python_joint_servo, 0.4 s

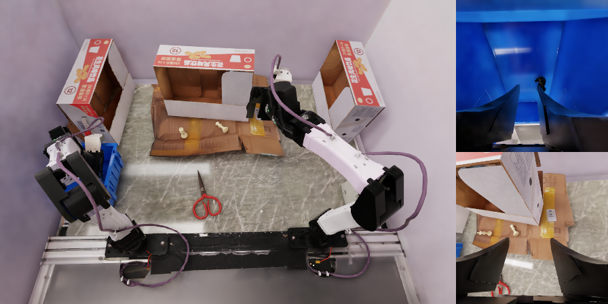R joints 31 82 71 -19 17 23, 383 -117 259, 87 17 -45, 9 -98 -20, 83. L joints 36 93 58 -46 9 38, 236 470 51, 23 -2 -97, -6 -100 1, 35. Camera -191 45 943, 50 -6 -86, -5 -100 4
right.servo_j([0.547, 1.431, 1.241, -0.337, 0.301, 0.397])
right.gripper.move(0.083)
left.servo_j([0.620, 1.623, 1.017, -0.805, 0.151, 0.666])
left.gripper.move(0.035)

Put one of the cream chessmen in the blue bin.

left.servo_j([0.619, 1.616, 1.015, -0.813, 0.154, 0.664])
